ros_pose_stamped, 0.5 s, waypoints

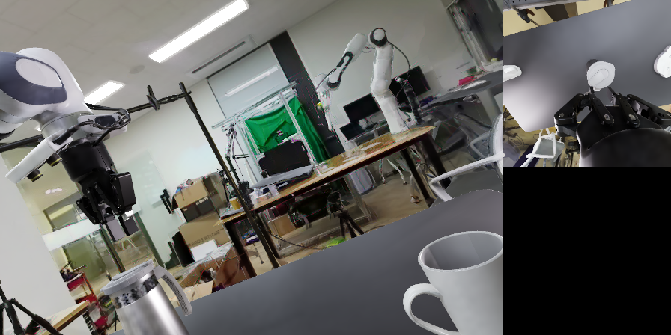R 515 88 306, 1 0 -100, 13 99 0, 37. Camera 99 -344 307, 93 35 0, 32 -84 -44
pose: {position: {x: 0.5145, y: 0.0884, z: 0.3063}, orientation: {x: 0.066, y: 0.998, z: -0.001, w: 0.006}}
gripper: {position: 0.0366}

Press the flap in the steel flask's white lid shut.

pose: {position: {x: 0.5076, y: 0.0858, z: 0.3248}, orientation: {x: 0.063, y: 0.998, z: -0.001, w: -0.001}}
gripper: {position: 0.0880}
